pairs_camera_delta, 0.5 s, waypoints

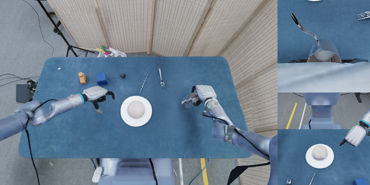R 315 35 755, -37 40 84, 3 -90 44, 65, tips -18 90 121, -31 143 133, -29 79 78, -42 81 65, -57 77 56. L -169 65 715, 51 69 52, 58 -72 39, 86, tips 15 72 132, 29 147 144, 31 72 91, 42 74 73, 59 72 65. Camera 849, -1 -38 -93

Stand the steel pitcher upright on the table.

R: position x=+62 y=+3 z=+20 rotation rx=+2.6 ry=+12.5 rz=-7.0 grip=-44 thumb thumb_x=+0 thumb_y=+0 thumb_z=+0 index index_x=+0 index_y=+0 index_z=+0 | L: position x=-10 y=+3 z=+6 rotation rx=+5.7 ry=-5.7 rz=+12.6 grip=-5 thumb thumb_x=+0 thumb_y=+1 thumb_z=-1 index index_x=+0 index_y=-1 index_z=+0
